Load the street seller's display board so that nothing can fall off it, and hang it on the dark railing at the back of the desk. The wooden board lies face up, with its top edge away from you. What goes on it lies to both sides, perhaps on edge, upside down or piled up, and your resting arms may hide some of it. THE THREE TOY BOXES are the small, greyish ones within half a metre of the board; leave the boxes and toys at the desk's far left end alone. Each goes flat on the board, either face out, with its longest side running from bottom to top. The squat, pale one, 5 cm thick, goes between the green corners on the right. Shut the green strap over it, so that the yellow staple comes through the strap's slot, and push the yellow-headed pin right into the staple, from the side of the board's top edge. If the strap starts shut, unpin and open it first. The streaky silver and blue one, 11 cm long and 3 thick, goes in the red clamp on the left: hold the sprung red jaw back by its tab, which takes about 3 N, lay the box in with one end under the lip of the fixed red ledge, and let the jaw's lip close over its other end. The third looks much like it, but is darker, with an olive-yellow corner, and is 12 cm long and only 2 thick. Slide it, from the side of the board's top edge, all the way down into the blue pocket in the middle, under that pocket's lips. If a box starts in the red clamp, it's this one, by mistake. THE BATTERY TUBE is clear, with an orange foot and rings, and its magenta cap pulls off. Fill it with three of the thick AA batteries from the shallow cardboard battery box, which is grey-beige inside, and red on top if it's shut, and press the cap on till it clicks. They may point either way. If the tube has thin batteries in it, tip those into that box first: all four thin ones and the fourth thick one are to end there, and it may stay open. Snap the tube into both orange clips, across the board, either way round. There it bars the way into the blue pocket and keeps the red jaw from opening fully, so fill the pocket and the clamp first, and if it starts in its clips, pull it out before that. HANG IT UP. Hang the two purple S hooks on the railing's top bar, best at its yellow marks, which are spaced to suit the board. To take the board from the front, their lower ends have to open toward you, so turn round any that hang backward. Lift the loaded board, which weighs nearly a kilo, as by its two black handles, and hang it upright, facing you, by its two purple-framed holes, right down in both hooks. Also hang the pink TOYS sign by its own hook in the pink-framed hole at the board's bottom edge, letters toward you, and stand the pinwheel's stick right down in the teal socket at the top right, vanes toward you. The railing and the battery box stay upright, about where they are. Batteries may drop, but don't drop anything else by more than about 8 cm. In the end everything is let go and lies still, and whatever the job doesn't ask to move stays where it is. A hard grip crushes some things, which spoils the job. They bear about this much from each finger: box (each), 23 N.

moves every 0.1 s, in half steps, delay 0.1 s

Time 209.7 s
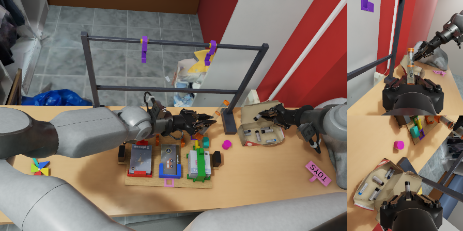C556 R602686384466574558429440536014e696608281 L561680369591527533539479410021e434611298

R456468482516484500490e501502490
R481486491506494501490e501500494
hold
hold
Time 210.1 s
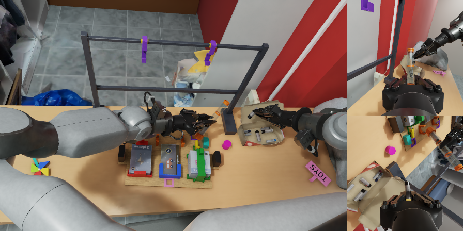C556 R597681382462570561427437527014e697608279 L561680369591527533539479410021e434611298

R500504498
R500504498
hold
hold
R495494505504498501490e500500500
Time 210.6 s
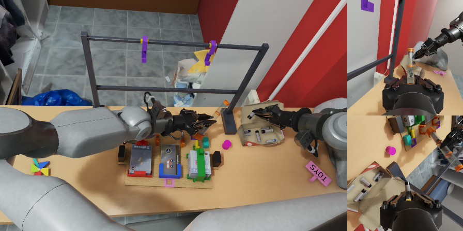C556 R597682382462570561427437527014e697608280 L561680369591527533539479410021e434611298

R483474522518492502490e500500502
R465452535532482502490e500500502
R451436536542476502490e499500504
R434424523550468505490e499498506
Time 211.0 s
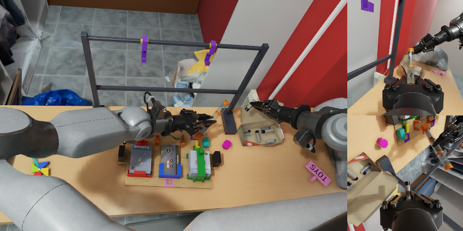C556 R590671388453554570426433503014e697608280 L561680369591527533539479410021e434611298

R421420501550462505490e499498506
R422432477544462502490e499500506
R425444461538462501490e499500506
R439462457528468500490e499500506
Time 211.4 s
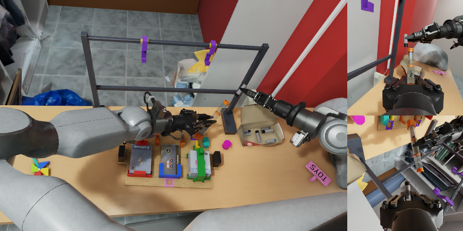C556 R575656386434530569432436464014e697608280 L561680369591527533539479410021e434611298

R466482471516480500490e499500504
R488496488506492501490e500500502
hold
hold
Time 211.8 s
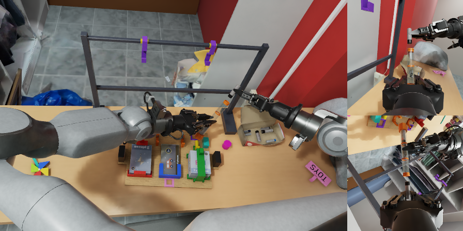C556 R569652381426523563438440449014e696608281 L561680369591527533539479410021e434611298

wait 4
R498506498
R497510494501500496490
R495512491
R493508489501498496490
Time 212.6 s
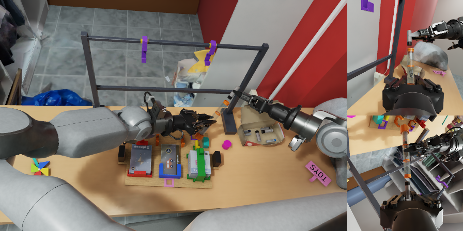C556 R568654380426524563437442449014e696608281 L561680369591527533539479410021e434611298

R497506494
R499502496
R497504495
R495508495
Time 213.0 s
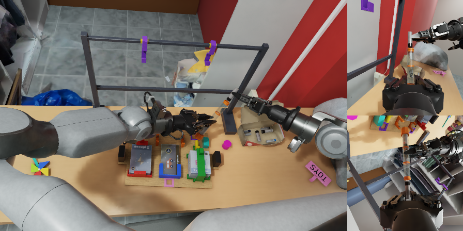C556 R568655379426525563437443448014e696608282 L561680369591527533539479410021e434611298

R493510493
R495510493
R495508493
R495510493
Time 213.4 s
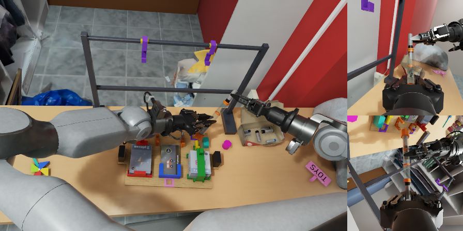C556 R567657379426525563437443448014e696608283 L561680369591527533539479410021e434611298

R495508495
R495510495
R495508495
R495508495
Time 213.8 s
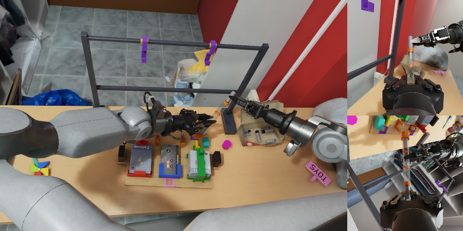C556 R566658378426525563437443448014e696608284 L561680369591527533539479410021e434611298

R495508495
R495508495
R495508495
R495506495
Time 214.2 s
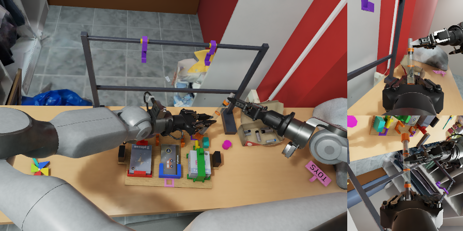C556 R566659377426525563437443448014e696608285 L561680369590527533539479410021e434611298

R497504495
hold
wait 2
R498498500500500500514
R500498500500500500512
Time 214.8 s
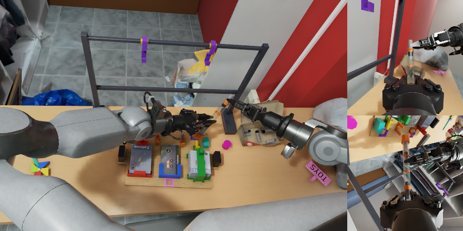C556 R565660377426525563437443448015e696608285 L561680369590527533539479410021e434611298

R500498500500500500509
hold
hold
hold
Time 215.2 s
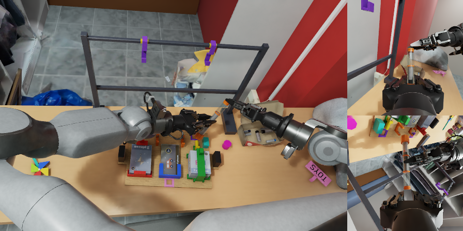C556 R565660377426525563437443448024e696608285 L561680369591527533539479410021e434611298

hold
R505498497
R509496493
R511496493
R511496495
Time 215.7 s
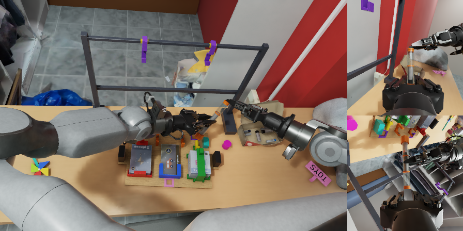C556 R566660376426525563437442448024e696608283 L561680369591527533539479410021e434611298

R509496495
R507496493
R507496493
R507496495
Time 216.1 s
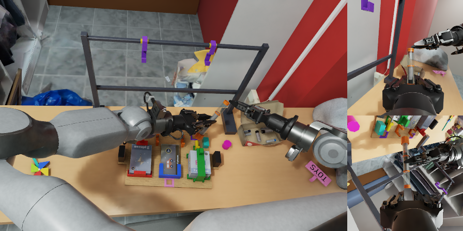C556 R568659375426525563436443448024e697607280 L561680369591527533539479410021e434611298

R507498495
R505498497
R507498495
R507498493
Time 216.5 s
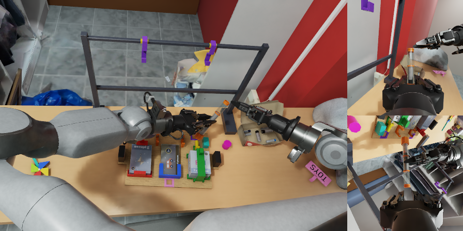C556 R569659374426525563437443448024e697607278 L561680369591527533539479410021e434611298

R507498495
R507498495
R507498493
R507498495
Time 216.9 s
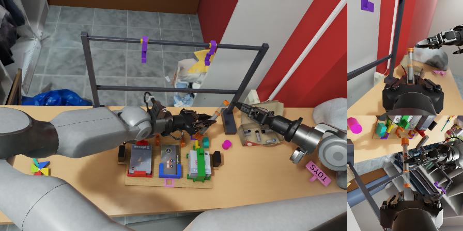C556 R570658373426525563437443448024e697607276 L561680369591527533539479410021e434611298

hold
hold
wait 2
R505508511496502499500e499502506
R515528534487510494500e497506520
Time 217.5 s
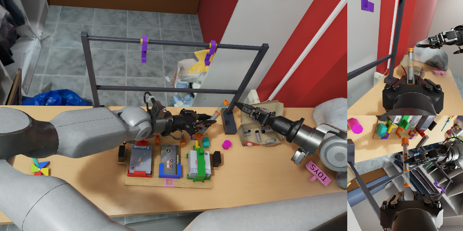C556 R571658372426525563436442449024e697607275 L561680369591527533539479410021e434611298

R532548563474518486500e494506540
R537554570464518481500e493504553
R541548566463518477500e489496561
R543536552465514475500e487486561
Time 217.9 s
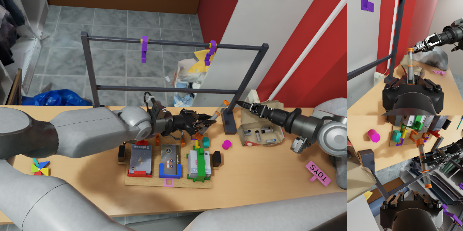C556 R580673384442552562422442476024e696607283 L561680369591527533539479410021e434611298

R539518536469510475500e486476555
R535496527479506477500e488470543
R520484519492502485500e492478527
R506488513e496490512
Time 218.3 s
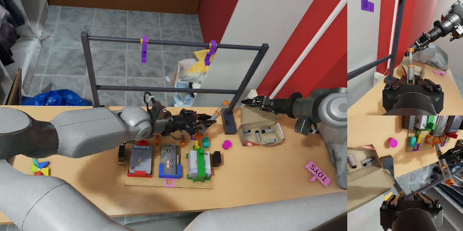C556 R587676388453570554414451489024e694604291 L561680369591527533539479410021e434611298

R501498504
hold
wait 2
R504516499492500497500e496494512
R517554492480498485500e484478540
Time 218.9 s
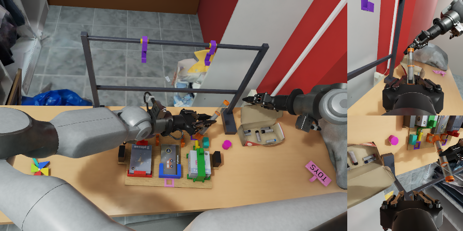C556 R588676389455572553413452490024e693602293 L561680369591527533539479410021e434611298

R534594489468496469500e467460576
R553616481460496456500e447446606
R566614475455494445500e425438621
R576594474456490441500e406436624
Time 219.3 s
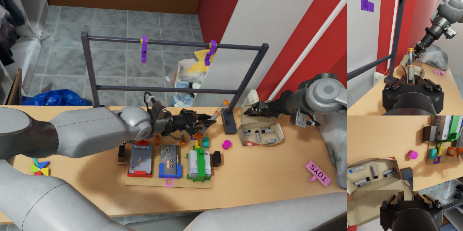C556 R599698383479594527402478499024e683594310 L561680369591527533539479410021e434611298

R575562486462488442500e395440615
R567534495469490447500e396450596
R546514502480492459500e411462572
R527504506489494476500e442478542
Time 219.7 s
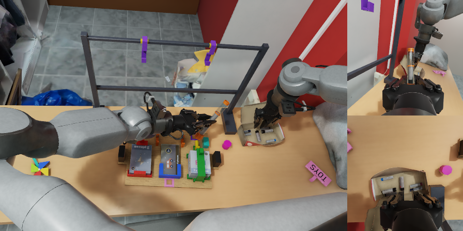C556 R613707381513599503401513494024e667584328 L561680369591527533539479410021e434611298

R510502503495496489500e473490518
R506500503
hold
hold
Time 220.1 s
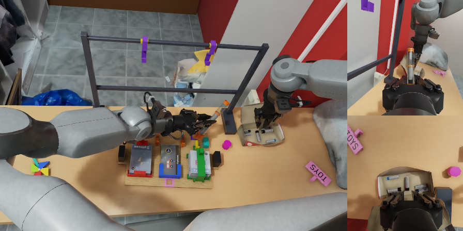C556 R614707381517598501402517492024e662582332 L561680369591527533539479410021e434611298

hold
R502510500
R502520500
R504524499
R504524499
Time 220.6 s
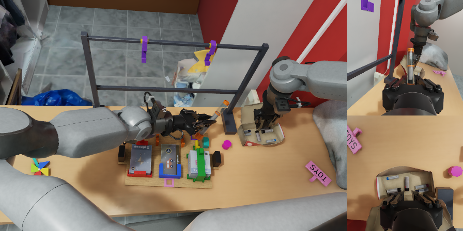C556 R615710381517598501402517492024e662584333 L561680369591527533539479410021e434611298

R506524499
R506526499
R506526499e489500509
R506526499e489498509
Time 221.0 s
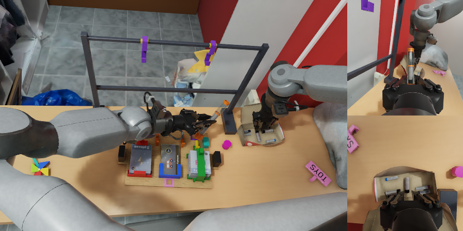C556 R615715381517599501402517493024e661585334 L561680369591527533539479410021e434611298

R508524501
R508524501
R506518499500498500487
R504508499500498500487
